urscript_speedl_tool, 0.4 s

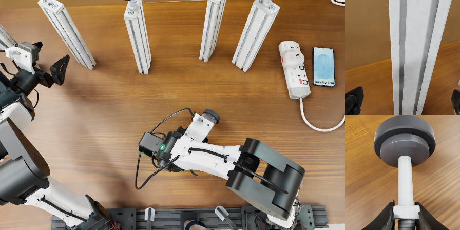R 71 861 218, 41 73 55, 83 -5 -56, 18. L -357 734 430, 44 19 88, 89 -2 -45, 93. Camera 911, -2 95 31, 100 2 0

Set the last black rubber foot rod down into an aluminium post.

speedl(in_tool([-0.056, -0.007, 0.053, 0.00, 0.12, 0.00]), a=5) # right
rq_move(255) # right
speedl(in_tool([0.001, -0.001, 0.000, -0.01, 0.00, -0.01]), a=5) # left
rq_move(0) # left
